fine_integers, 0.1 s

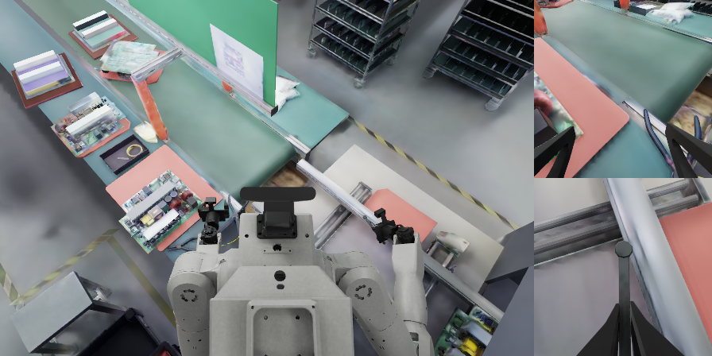R 329 -482 139, 50 26 -82, 45 -89 0, 11. L 436 253 178, 92 2 -39, 3 -100 2, 89. Camera -178 37 1458, 50 -2 -86, 0 -100 2
32878,-48200,13901,-27969,-6722,-8671,1059,43569,25269,17766,-26210,-465,-17303,8908

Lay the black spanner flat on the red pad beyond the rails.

34832,-49814,15085,-27807,-7066,-8794,0,43473,25368,17556,-26205,-465,-17311,8907
